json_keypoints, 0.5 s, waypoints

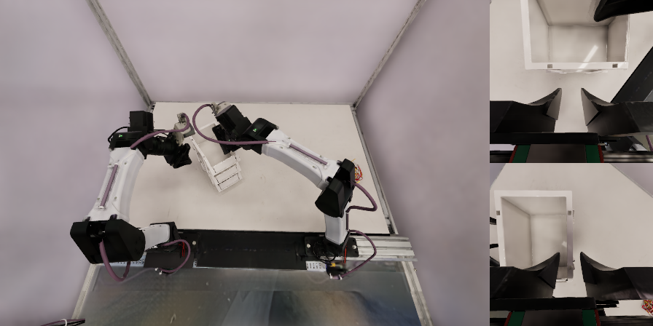R 325 90 215, 59 41 -70, 58 -82 1, 44. L 274 244 199, 40 -59 -70, -82 -57 1, 44. Camera -122 17 842, 50 2 -87, 2 -100 -1
{"right": {"points": [254.0, 41.6, 299.3, 306.2, 116.4, 215.0, 343.1, 64.1, 215.7]}, "left": {"points": [226.3, 315.1, 283.0, 248.0, 226.0, 199.2, 300.4, 262.5, 198.3]}}

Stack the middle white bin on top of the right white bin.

{"right": {"points": [231.2, 23.6, 356.8, 281.4, 96.2, 269.3, 318.4, 43.7, 270.6]}, "left": {"points": [226.3, 315.2, 282.8, 248.0, 226.1, 199.2, 300.3, 262.4, 198.3]}}
